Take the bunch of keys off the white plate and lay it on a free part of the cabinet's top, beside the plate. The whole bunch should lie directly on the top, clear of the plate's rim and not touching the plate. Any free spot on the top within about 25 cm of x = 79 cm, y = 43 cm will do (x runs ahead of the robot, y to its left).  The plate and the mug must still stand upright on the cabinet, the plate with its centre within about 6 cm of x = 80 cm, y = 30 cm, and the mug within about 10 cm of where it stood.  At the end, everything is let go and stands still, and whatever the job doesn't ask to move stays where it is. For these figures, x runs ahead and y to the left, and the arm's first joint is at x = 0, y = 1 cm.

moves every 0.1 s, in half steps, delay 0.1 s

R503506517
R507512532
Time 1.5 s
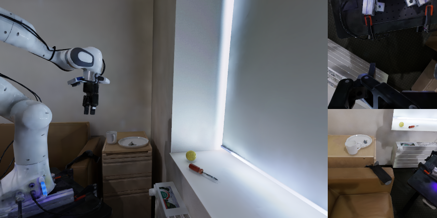C507 R406537470497598479433513573088e339456387

R512524563502500500500
R516534590504500501500
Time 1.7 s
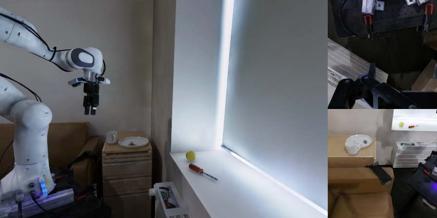C507 R407538472498598480432513572088e341455388

R521546623504500501500
R525554646504502501500
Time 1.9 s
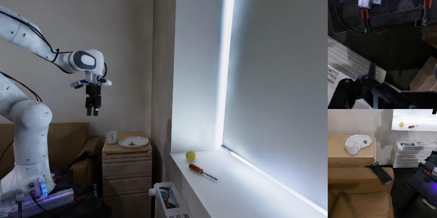C507 R409541479499598482432512572088e344452393

R528562665504502503500
R530566675504502503500
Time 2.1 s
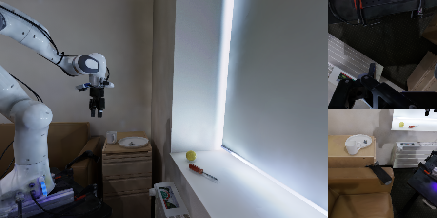C507 R411545489500599484432512572088e349448401

R532570679505502505500
R533570682505502505500
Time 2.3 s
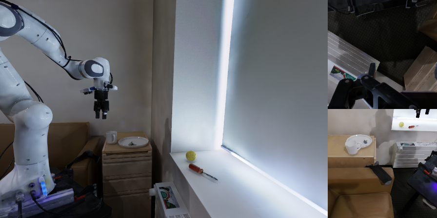C507 R413550501501599486431511572088e357445411

R533570682505502505500
R533570684505502505500
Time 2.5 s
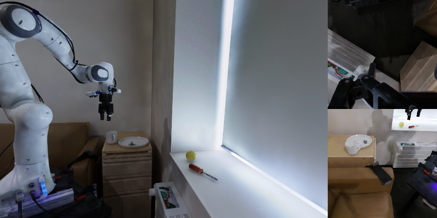C507 R415555513500599488431509572088e364444422

R535570684506502503500
R537572682
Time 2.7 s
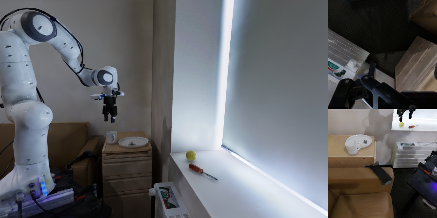C507 R417559526499599490431506572088e371445433

R539572681504500499468
R541572681504500499468
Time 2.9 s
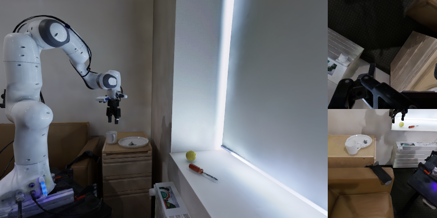C507 R420564538499600491431505572086e378448443

R541574683506500499470
R541576681506502499480
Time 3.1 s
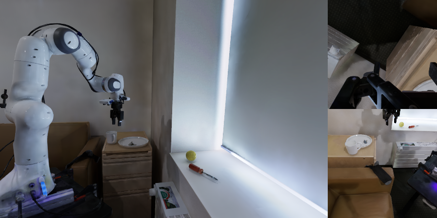C507 R422569550499600493430504572067e384452453

R541580681507502497489
R542584679507502497500
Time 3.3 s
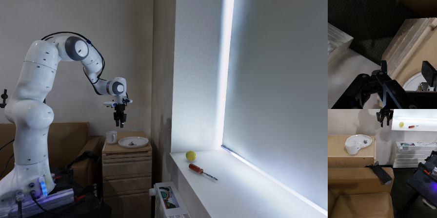C507 R424574562499600495430503572056e389459462

R542590677507500497500
R542594675
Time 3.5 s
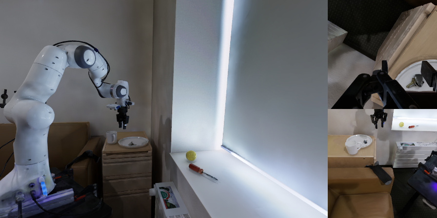C507 R426580574499600497430501571056e393466471

R541590657
R538584638500502498500
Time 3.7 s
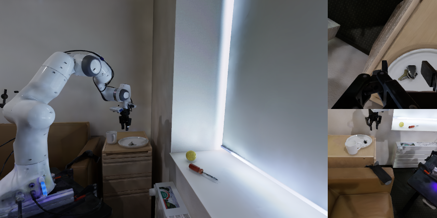C507 R429586585499600500430499571056e396476479

R533568609
R530554588
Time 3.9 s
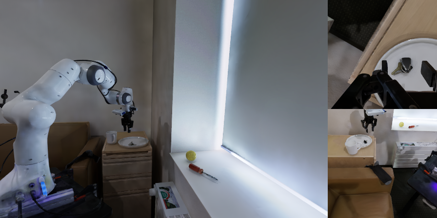C507 R430592594498600500430499571056e397486485

R526538565
R520526550
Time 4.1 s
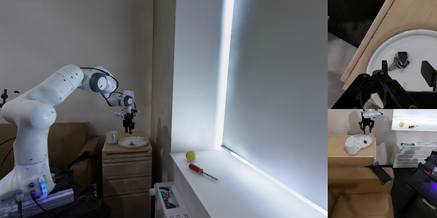C507 R432596599498600501430498571056e398493489

R517518535
R512512524
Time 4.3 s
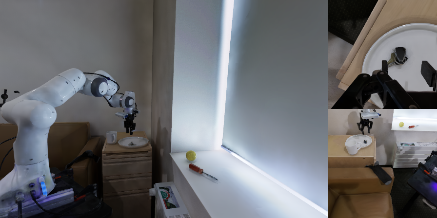C507 R432597602498600501430498572056e398498491

R510508514
R509504506
